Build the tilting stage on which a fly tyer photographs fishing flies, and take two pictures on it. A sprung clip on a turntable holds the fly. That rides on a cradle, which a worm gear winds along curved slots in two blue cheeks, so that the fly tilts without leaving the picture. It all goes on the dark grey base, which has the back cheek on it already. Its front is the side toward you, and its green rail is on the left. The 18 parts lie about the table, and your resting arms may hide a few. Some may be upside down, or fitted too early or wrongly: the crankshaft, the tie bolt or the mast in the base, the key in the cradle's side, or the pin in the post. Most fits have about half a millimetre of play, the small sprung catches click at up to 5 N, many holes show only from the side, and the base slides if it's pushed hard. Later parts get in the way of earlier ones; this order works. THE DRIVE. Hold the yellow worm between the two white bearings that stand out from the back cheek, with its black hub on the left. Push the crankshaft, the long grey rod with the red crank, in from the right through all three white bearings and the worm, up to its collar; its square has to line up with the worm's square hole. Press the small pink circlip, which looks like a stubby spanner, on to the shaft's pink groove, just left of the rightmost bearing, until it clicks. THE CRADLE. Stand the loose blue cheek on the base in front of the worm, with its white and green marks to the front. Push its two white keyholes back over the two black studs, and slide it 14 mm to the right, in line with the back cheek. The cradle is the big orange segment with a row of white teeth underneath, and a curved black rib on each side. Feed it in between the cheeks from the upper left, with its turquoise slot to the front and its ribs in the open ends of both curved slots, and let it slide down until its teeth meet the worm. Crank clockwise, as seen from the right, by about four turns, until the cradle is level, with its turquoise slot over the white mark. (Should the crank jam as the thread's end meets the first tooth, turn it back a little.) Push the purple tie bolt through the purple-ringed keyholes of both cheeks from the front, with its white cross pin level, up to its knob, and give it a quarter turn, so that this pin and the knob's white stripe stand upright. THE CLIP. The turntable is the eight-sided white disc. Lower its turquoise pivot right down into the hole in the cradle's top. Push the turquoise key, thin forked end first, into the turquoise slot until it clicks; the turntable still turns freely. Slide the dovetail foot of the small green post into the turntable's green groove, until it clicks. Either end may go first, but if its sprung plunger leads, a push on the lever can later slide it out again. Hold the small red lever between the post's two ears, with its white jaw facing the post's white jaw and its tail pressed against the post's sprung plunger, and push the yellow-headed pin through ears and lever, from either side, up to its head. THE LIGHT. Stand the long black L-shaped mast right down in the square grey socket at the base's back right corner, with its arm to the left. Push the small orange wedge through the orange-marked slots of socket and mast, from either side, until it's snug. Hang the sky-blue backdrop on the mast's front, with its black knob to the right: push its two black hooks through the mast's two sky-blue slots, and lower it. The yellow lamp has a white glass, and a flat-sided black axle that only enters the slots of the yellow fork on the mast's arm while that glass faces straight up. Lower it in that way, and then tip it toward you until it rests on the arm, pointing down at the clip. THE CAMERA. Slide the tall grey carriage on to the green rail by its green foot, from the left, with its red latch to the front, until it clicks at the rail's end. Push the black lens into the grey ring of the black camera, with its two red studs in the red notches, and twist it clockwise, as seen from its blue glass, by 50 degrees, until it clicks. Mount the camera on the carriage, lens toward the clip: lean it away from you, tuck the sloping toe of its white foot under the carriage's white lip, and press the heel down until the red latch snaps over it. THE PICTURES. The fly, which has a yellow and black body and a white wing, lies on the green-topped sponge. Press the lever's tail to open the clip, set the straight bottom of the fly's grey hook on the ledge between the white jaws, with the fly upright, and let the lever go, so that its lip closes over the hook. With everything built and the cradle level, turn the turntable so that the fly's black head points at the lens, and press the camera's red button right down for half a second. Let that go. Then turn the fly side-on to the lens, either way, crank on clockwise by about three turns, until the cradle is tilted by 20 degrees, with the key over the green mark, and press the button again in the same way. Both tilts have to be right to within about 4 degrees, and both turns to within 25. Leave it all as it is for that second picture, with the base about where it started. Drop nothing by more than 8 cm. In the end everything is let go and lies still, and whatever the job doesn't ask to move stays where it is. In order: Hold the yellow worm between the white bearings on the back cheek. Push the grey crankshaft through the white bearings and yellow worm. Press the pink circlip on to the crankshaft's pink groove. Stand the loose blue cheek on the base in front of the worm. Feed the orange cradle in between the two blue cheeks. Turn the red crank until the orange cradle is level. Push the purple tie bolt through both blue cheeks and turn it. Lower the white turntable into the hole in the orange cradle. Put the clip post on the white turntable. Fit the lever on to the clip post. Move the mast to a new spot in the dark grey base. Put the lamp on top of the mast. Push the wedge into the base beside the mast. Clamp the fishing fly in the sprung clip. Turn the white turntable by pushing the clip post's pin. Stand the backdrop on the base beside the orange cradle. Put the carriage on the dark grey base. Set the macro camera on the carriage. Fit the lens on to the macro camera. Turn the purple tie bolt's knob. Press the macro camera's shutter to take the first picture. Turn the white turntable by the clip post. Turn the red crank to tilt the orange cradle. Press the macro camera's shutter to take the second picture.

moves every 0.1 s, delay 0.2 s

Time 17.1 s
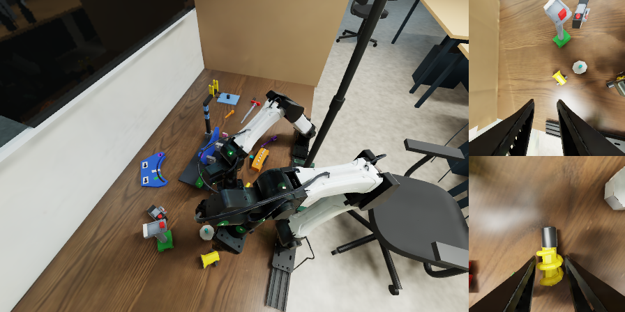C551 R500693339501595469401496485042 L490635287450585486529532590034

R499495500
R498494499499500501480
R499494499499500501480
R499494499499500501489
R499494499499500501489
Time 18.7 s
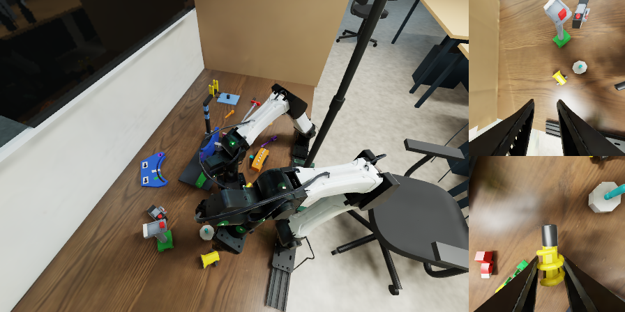C551 R501683340499595469401494486034 L490635287450585486529532590034

R496494497
R497494497
R497495497
R498497498
R499499499
hold
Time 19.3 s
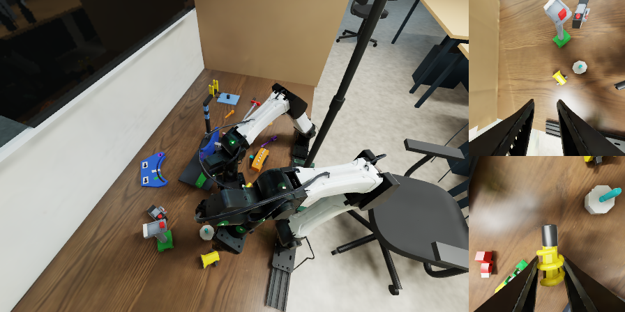C551 R500681339498595468401493486034 L490635287450585486529532590034

R501502500
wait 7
R498497506499504498490 L498501509499504502500
R495493512497508496490 L497502517499508503500
R492488519494513493490 L496503529499514507500
R491483524492518490490 L496507536499518509500
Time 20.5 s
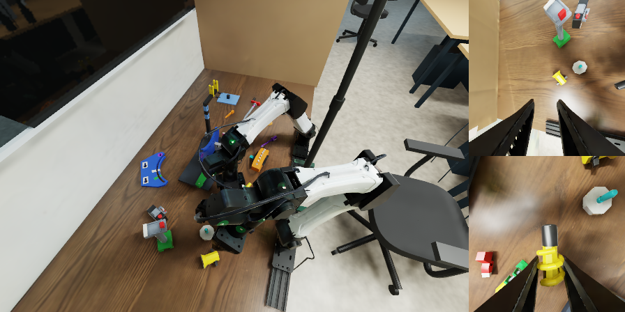C551 R500681339498595468401494487034 L489635289448584486531534589034

R491480529491521488490 L497509539499521509500
R493480528490522487490 L498510540499522509500
R495482525489522486490 L498510540499524509505
R496484523489522485490 L498510540498524509505
R497484523489522485490 L498510539498525509500
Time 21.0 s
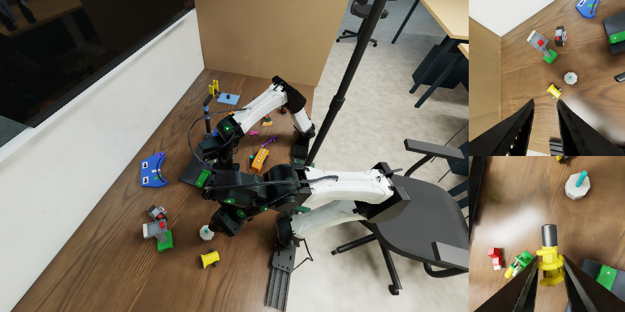C551 R495674348500592460401505512034 L486635302434575499546542578036

R497483523488522485490 L499511539498525509500
R497482523488522485490 L500511539497525509505
R497482522488522484490 L501511540497525510505
R497482522487522484490 L501511539497525510500
R497482522487521484490 L502511538497525510500
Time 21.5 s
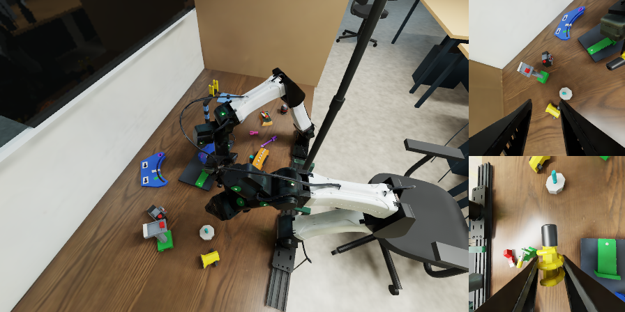C551 R492668357502587450410524538034 L484636316424563517558554561042

R497482522487521484490 L502511539497525511500
R496481522487521485490 L503511540497525511500
R496481522486521485490 L504512540496525511506
R496481522486521484490 L504512539496525511506
R496480523485520484490 L505513539496525512505
